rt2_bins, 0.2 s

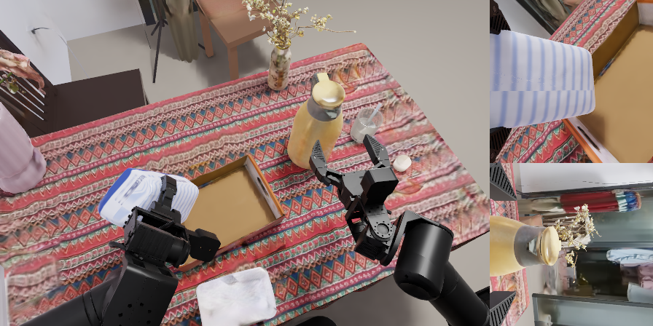R 506 -313 278, 96 -23 -17, -24 -97 0, 108. L 536 134 220, 71 7 -70, -51 74 -44, 90. Camera 222 31 925, 41 -16 -90, -37 -93 0

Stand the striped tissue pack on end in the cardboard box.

0 128 128 128 128 128 128 0 132 110 122 160 135 104 89
